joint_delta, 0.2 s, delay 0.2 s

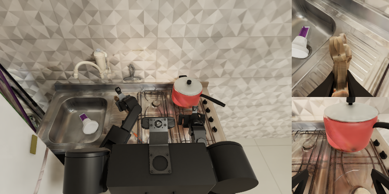R joints 3 4 -2 -113 -6 0 42, 440 -221 286, 94 2 -35, 2 -100 -2, 99. L joints 32 0 -29 74 -6 64 -67, 559 193 254, 59 44 -68, 62 -78 4, 19. Camera -188 34 1092, 69 0 -72, -1 -100 0

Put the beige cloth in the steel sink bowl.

R482526490495466521536469 L500484509501525487518481
